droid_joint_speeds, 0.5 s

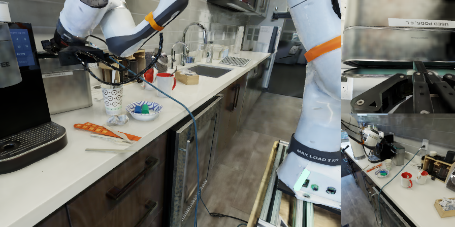R joints 16 31 3 -87 -82 154 93, 827 234 228, 85 -16 -50, 18 98 0, 0. Camera 87 641 336, 48 -78 -40, -84 -54 5

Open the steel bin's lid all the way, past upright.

[-0.01, 0.01, 0.01, 0.03, 0.04, 0.00, -0.05, 1.00]
